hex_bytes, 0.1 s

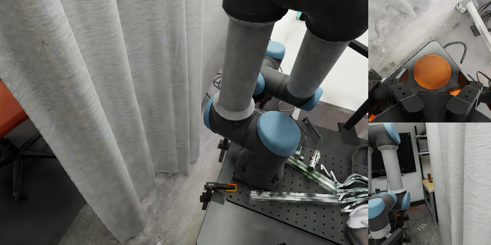R 288 711 632, 1 100 -1, 90 0 43, 81. Camera 734, 0 78 62, 100 0 0

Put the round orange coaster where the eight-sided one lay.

8007FF8078008008000E4
